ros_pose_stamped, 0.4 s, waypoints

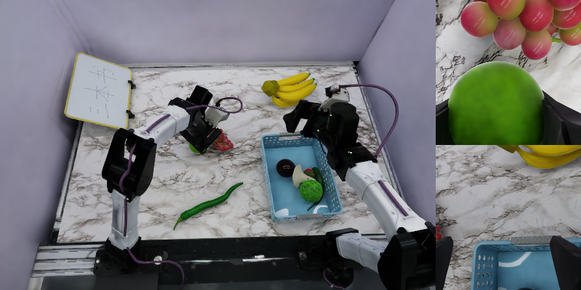R 368 -221 209, 90 20 -38, 7 -94 -34, 89. L 376 98 41, 19 -23 -95, -75 -66 1, 60. Camera -145 47 964, 49 -2 -87, -3 -100 0
right_pose: {position: {x: 0.3676, y: -0.2208, z: 0.2095}, orientation: {x: -0.828, y: 0.064, z: -0.531, w: 0.165}}
right_gripper: {position: 0.0892}
left_pose: {position: {x: 0.3759, y: 0.0980, z: 0.0413}, orientation: {x: 0.901, y: -0.405, z: 0.137, w: 0.068}}
left_gripper: {position: 0.0601}

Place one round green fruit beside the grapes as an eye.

right_pose: {position: {x: 0.3678, y: -0.2208, z: 0.2098}, orientation: {x: -0.828, y: 0.064, z: -0.532, w: 0.165}}
left_pose: {position: {x: 0.3815, y: 0.0990, z: 0.0262}, orientation: {x: 0.902, y: -0.400, z: 0.149, w: 0.068}}
left_gripper: {position: 0.0186}
